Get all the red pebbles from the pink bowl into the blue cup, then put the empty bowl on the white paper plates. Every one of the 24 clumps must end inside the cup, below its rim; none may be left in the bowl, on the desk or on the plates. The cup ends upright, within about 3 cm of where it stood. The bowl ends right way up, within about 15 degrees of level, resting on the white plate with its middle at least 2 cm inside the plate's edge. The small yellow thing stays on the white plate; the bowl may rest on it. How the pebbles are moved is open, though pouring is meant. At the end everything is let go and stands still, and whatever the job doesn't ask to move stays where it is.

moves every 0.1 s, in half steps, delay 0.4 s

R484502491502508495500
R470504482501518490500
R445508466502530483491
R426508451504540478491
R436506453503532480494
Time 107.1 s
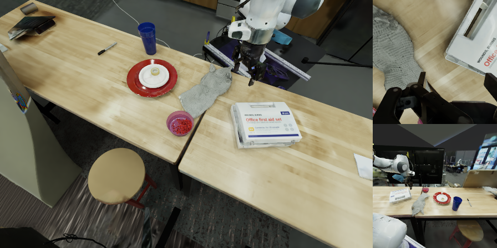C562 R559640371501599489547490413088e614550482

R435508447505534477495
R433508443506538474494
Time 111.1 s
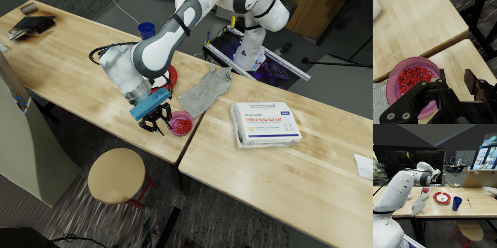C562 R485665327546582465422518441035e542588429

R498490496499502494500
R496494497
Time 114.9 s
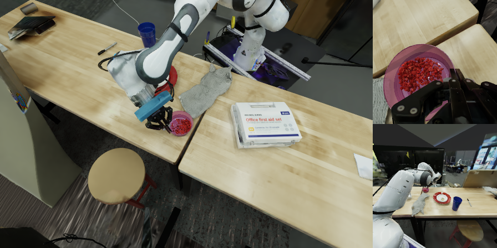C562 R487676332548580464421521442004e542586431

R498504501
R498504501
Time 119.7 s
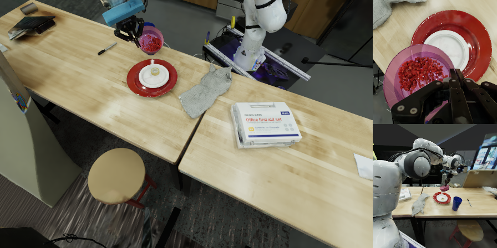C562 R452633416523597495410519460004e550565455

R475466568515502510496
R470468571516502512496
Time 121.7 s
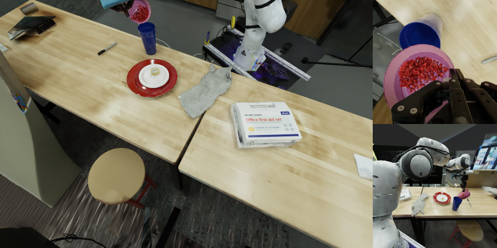C562 R434630465506594532405515473004e549565459

R489490517506502506496
R491488512504502507496
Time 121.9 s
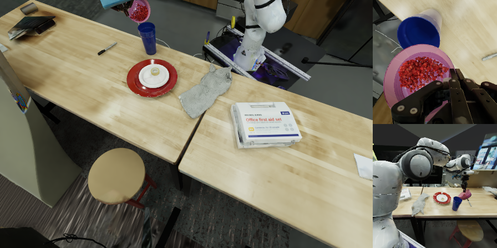C562 R433631467505594534405515473004e549565459

R492488507503502505496
R492488502501502506496
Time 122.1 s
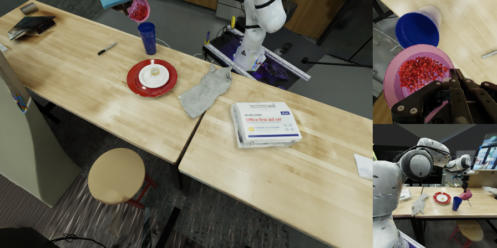C562 R432631468504594535405514473004e548565459

R493486499501502506496
R493486499501502506496
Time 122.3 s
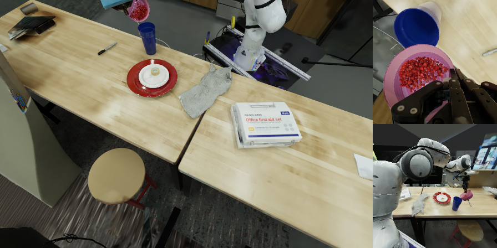C562 R432631469504593536405515473004e548565459

R493486499501502506496
R495488498
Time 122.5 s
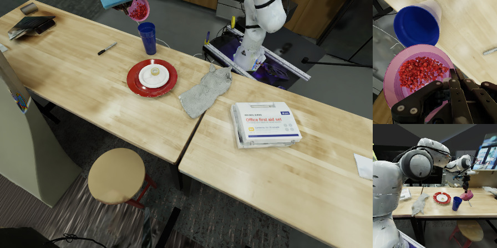C562 R432631470504593536405515473004e548566459

R498490496
R500490496
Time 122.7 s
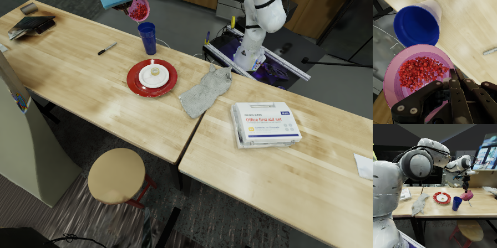C562 R432631470504593537405514473004e548566459

R503492496
R502494499
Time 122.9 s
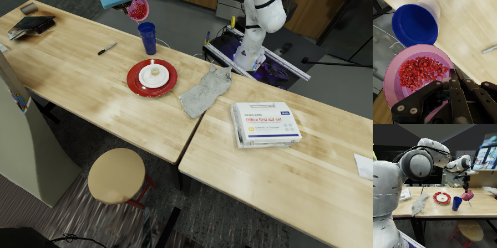C562 R431631470503593537404514474004e548566459

hold
hold
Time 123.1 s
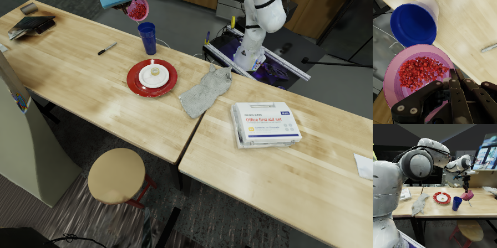C562 R431630470502593537404513474004e549565459

hold
hold
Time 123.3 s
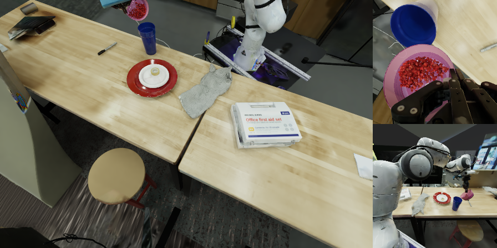C562 R431629470501593537404512474004e549565459

hold
hold
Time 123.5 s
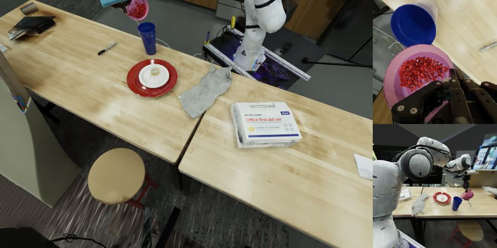C562 R431629470502593537404512474004e549565460

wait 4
R511508503506500503496
R520514507515500506496
R525522505522500511496
R531526499528498514496
R529518491527498517496
R526510488525498516496
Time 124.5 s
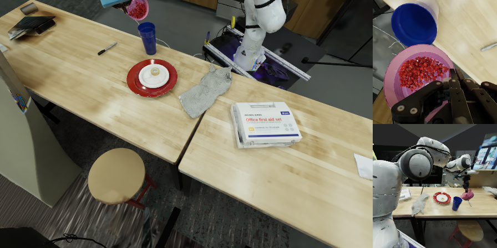C562 R431630471502592539404512475004e549565459

R520502491522498515496
R515498494519498515496
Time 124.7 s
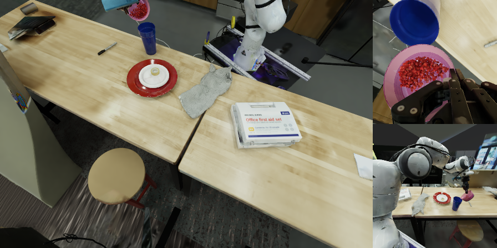C562 R432632472499588547404512476004e551563459

R512496496518498513496
R509496495518498513496
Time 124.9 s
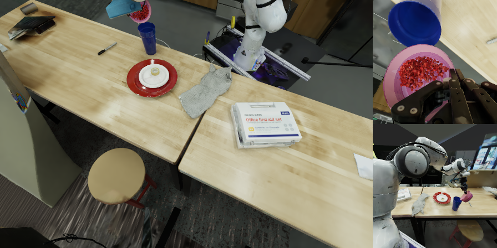C562 R434634471497585552403511476004e553562458

R509496495518498513496
R508498493518498513496
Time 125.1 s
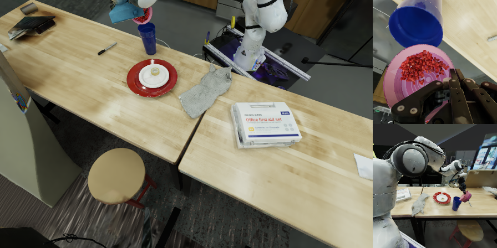C562 R435634470493581559403509477004e555561457

R508498493518498513496
R508498493518498513496
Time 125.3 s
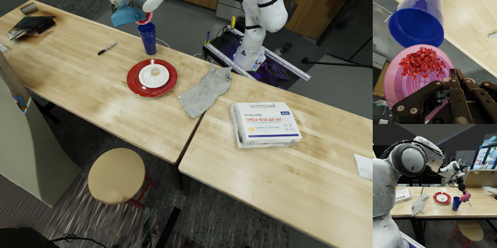C562 R436634469491577563403508477004e556561456

R508498493518500513496
R508498493517500511496
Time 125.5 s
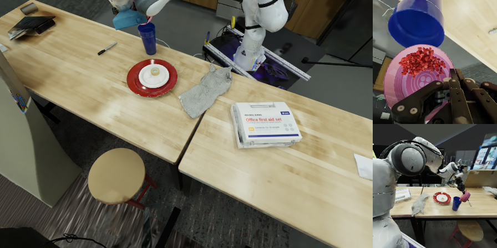C562 R436634469489573567403506477004e557561455

R509498495519500510496
R509498495519500510496
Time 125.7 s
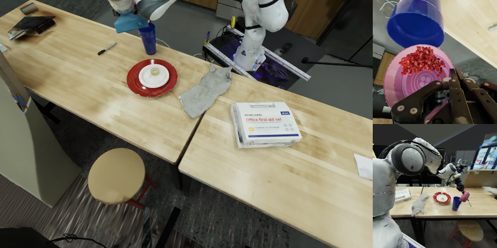C562 R436634468487569571403505477004e557561454

R511498494521500509496
R511500494522502511496
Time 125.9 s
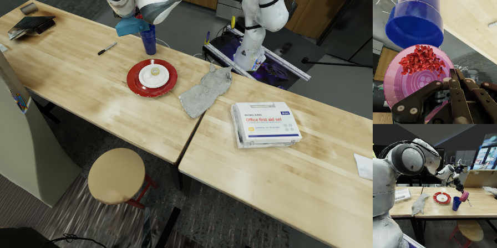C562 R436635467484566574403503477004e558561453

R509500495524502510496
R506502494524502510496
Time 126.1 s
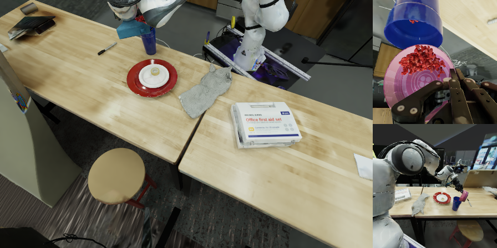C562 R436635467483563576403502477004e558561453

R506504494524502510496
R505504493526502511496
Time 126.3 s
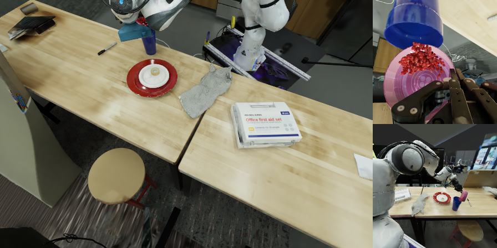C562 R437634466481558579403500476004e558561452

R507506492529502512496
R506508490530502513496
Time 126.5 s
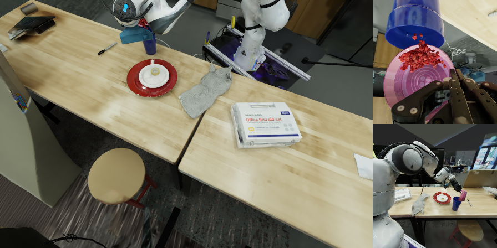C562 R438635465479552583403498476004e558561450

R506508490527502513496
R502506492524502510496
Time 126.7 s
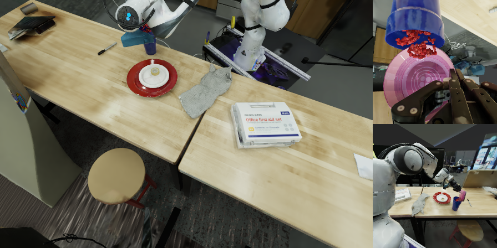C562 R438635465478547585403497476004e558562449

R500500500511502503496
R498494505499502498496
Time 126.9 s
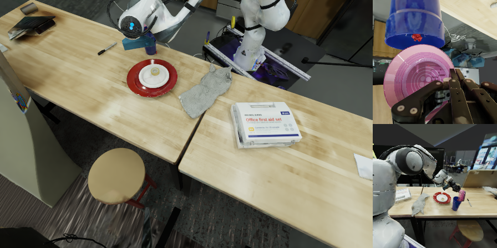C562 R439635464477540589403496476004e557563447

R495484512487502493496
R492480515475500488496
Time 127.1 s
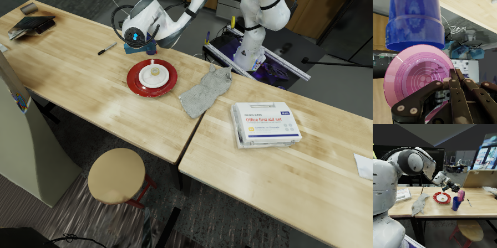C562 R439636463476535590403495476004e557564445

R490480515463500482496
R489478517454500477496
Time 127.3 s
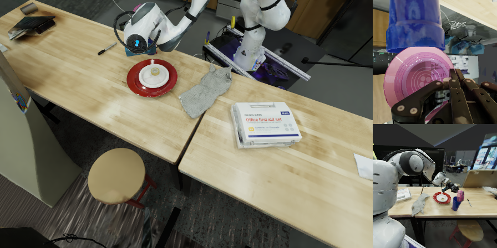C562 R439637463476533591403494476004e556565444

R487478518448498476496
R486482517448498476496
